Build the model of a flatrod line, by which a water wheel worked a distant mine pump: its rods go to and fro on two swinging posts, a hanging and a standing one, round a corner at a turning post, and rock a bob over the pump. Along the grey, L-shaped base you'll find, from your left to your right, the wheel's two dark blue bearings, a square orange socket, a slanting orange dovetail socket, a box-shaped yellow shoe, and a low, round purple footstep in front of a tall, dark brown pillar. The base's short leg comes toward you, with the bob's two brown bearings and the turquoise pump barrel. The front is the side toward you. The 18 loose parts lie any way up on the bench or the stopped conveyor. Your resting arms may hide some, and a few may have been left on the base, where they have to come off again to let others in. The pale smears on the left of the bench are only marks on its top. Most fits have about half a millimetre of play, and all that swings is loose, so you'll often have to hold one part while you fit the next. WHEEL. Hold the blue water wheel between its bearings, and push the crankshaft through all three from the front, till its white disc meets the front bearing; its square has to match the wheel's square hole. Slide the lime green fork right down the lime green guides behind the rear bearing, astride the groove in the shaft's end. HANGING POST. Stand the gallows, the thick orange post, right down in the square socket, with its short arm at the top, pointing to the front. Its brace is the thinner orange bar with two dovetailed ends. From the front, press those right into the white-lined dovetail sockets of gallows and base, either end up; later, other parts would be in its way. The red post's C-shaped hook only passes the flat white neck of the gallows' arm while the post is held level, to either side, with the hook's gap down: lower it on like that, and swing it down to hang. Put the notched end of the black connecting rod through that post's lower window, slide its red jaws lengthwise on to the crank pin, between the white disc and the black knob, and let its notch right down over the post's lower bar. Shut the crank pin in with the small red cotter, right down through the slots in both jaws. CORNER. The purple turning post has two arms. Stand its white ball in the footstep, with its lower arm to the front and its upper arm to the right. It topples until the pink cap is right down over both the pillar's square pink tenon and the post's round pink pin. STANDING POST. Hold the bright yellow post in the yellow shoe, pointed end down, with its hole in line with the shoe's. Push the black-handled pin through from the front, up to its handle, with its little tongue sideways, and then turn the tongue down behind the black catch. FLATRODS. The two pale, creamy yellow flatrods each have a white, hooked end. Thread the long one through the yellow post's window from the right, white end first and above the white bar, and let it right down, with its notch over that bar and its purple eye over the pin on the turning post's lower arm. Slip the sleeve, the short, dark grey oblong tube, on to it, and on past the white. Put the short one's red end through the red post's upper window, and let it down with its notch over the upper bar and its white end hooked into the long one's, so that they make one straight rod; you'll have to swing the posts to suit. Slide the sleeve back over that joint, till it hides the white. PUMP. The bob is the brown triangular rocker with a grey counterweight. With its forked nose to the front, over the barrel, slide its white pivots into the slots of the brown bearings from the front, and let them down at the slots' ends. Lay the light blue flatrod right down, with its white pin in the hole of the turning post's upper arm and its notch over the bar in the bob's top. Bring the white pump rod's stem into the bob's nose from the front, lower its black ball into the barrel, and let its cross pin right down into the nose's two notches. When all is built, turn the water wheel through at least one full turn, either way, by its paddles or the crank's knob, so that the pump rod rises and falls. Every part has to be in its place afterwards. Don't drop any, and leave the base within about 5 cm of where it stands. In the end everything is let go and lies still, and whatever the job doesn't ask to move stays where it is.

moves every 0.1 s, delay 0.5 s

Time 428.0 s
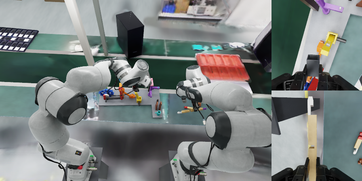C558 R608742363534587465504536593016e585615288 L495739409488597522526525407024e429622316

R460489532536475478490 L506507502499504500490
R459494532538473485490 L506507502499503500490
R457498533539472490490 L506507502498503500490
R455505534539470497490 L506507502498503500490
R454510534538468502490 L505506502
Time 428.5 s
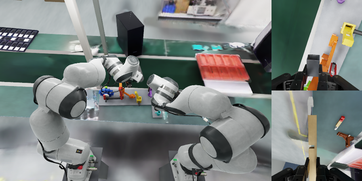C558 R588729370577563497492515599016e578615285 L485742417488597521528524407024e427624320

R452516534535467508490 L504504503
R451521533533466512490 L503501504
R450527533530465517490 L501499504
R449533532527464520490 L500498502
R449540532524464524490
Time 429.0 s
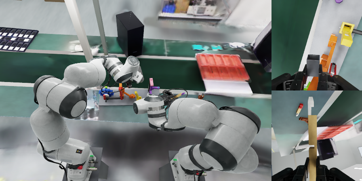C558 R573725380579537549459472587016e574616282 L485744417488597521525523406024e427624320

R450545533521465526490 L500499498
R454553533516467527490 L500499497
R457559533511469527490 L499499497
R466556526506476523490e497542587 L499499498
R473549520503482520490e496539568 L499499498
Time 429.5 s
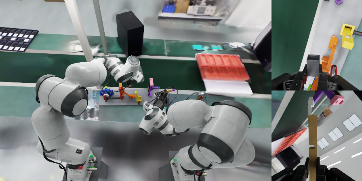C558 R556728393544513589436435541016e572617290 L486744418489597521524523406024e428625322

R478533513500489514490 L499499498
R479519506500492510490 L499499498
R481510501499494508490 L499499498
R484505499499494507490
R487506498499495506490
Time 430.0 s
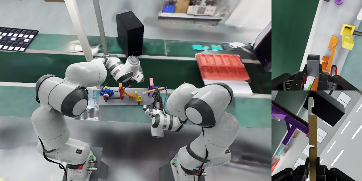C558 R544741404505499600447415502016e571626317 L487744418489597521524523406024e428625322

R489506498499495506490
R492507498499496505490
R495507498498497503490
R499507499
R501505499
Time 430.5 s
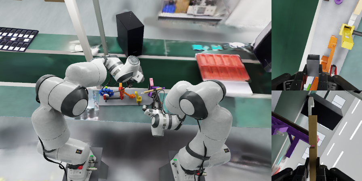C558 R541746407501498600452412499016e570631326 L486745418489597520525522406024e428625322

R502503500
R502502500
hold
hold
hold
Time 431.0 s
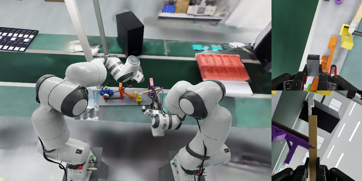C558 R538747406496498600457410497016e570632326 L486745418489597520525522406024e428625322

hold
hold
hold
hold
R497500500
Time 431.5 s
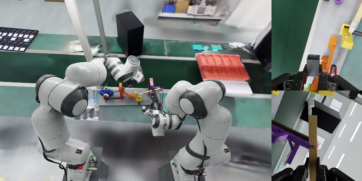C558 R538747406496499600457410498016e570632327 L486744418489597520525522406024e428625322

R495501500
R493502500
R491503501
R492503501
R494503502
R495502503
R495501503
R495501503
R495501503
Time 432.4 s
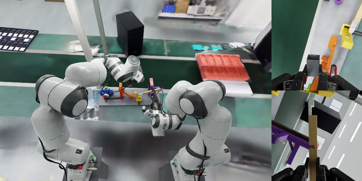C558 R538748406496500600457410498016e570632327 L486744418489597520525522406024e428625322

R496501503
R497501502
R498501501
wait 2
R501498499
R502498499
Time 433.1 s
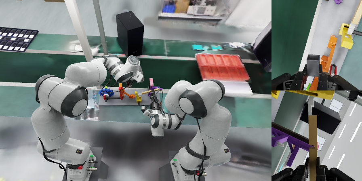C558 R537748407496500600458409498016e570632327 L486744418489597520525522406024e428625322

R503498499
R503499499
R502499499
R502499499e496498496
hold
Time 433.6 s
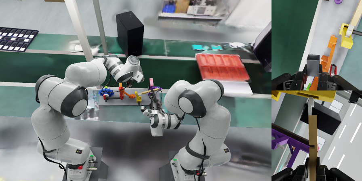C558 R536749407495500600457410498016e569633328 L486744418489597520525522406024e428625322

hold
hold
R501498500
R502498501
R501498500
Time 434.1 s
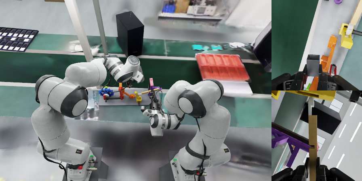C558 R536749407496499600456410498016e569633328 L486744418489597520524522406024e428625321

hold
R500498500
R499498500
R500498500
R500498500
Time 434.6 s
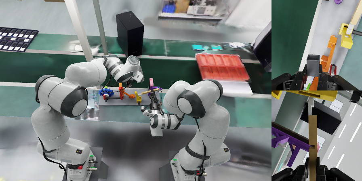C558 R537749407496499600456410498016e568633328 L486744418489597520524522406024e428625321

hold
hold
hold
hold
hold
hold
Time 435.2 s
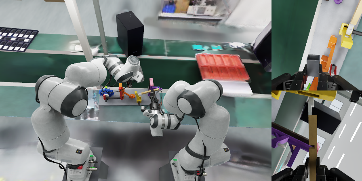C558 R537749407496499600457410498016e568633328 L486744418489597520524522406024e428625321

R499502499
R497503499
R495504499
R494504499
R493505500
R493506501
R492507501
R491508502e492506505
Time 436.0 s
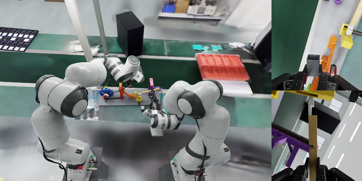C558 R536748407496499600457410497016e568633327 L486744418489597520524522406024e428625321

R490509502e491508506
R489510502
R490511503
R491513503
R491514503
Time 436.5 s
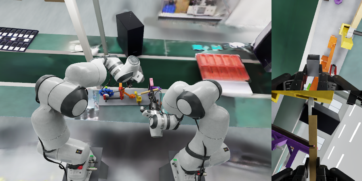C558 R535748406496499600457410497016e567633327 L486744418489597520524522406024e428625321

R490515503
R490515503
R492514503
R493513503
R494512503
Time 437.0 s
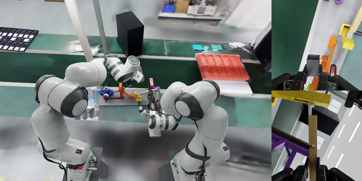C558 R533748406496498600457410497016e565633326 L486744418489597520524522406024e428625321

R495512503
R495512503
R496511503
R498508502
R499504501
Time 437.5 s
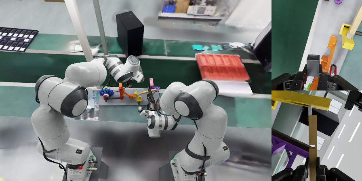C558 R531749406496499600457410497016e564634327 L486744418489597520525522406024e428625322

hold
R501497500
R501496500
R501496500
R501497500
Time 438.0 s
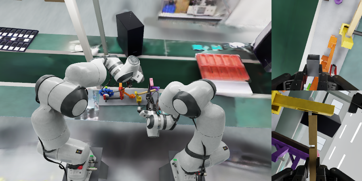C558 R530752407496500600458409498016e564636329 L486744418489597520525522406024e428625322

R501497500
R502497500
R502498500
R502498499
R501498499
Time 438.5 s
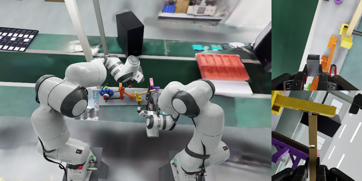C558 R530752407496499600457410498016e563637330 L486744418489597520525522406024e428625322

R500498499
R500498499
R497499499
R494501499
R490503499
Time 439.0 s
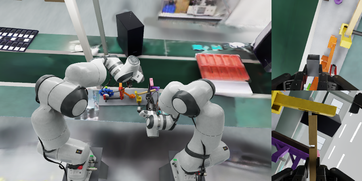C558 R530752407497499600457410498016e564637330 L486744418489597520525522406024e428625322

R487505500
R484508501
R483510502
R482513503
R481514503
R482514502
R484513501500501503490
R487512501500501504490
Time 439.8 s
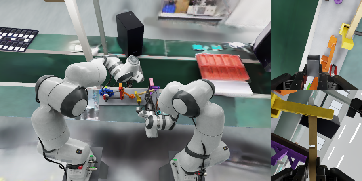C558 R527752406495499600456410497016e563637330 L486744418489597520525522406024e428625322

R488512501500501505490
R490511501501501506490
R490511500501501507490
R490512500501501507490
R489512500500501508490
